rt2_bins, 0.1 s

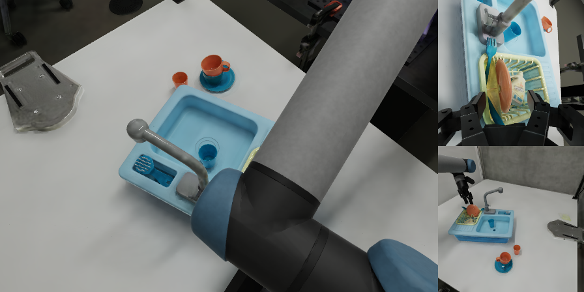R 679 178 161, -42 -58 -69, -78 -16 61, 56. Camera 795 203 685, -29 -34 -89, -74 67 -2

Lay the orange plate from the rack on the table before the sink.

0 127 127 127 128 128 129 164
